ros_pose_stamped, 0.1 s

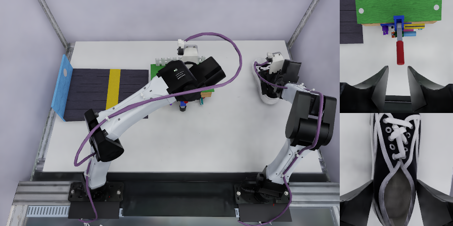R 456 -406 60, 75 -3 -66, 14 -97 21, 68. L 278 -20 270, 69 2 -72, 3 -100 0, 32. Camera -181 12 955, 48 2 -88, 1 -100 -2
right_pose: {position: {x: 0.4557, y: -0.4062, z: 0.0601}, orientation: {x: 0.903, y: 0.108, z: 0.410, w: 0.065}}
right_gripper: {position: 0.0677}
left_pose: {position: {x: 0.2783, y: -0.0199, z: 0.2699}, orientation: {x: -0.927, y: -0.015, z: -0.375, w: 0.006}}
left_gripper: {position: 0.0323}

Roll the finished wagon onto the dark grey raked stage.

right_pose: {position: {x: 0.4557, y: -0.4050, z: 0.0530}, orientation: {x: 0.904, y: 0.104, z: 0.409, w: 0.066}}
right_gripper: {position: 0.0446}
left_pose: {position: {x: 0.2749, y: -0.0288, z: 0.2573}, orientation: {x: -0.924, y: -0.030, z: -0.380, w: 0.014}}
left_gripper: {position: 0.0319}
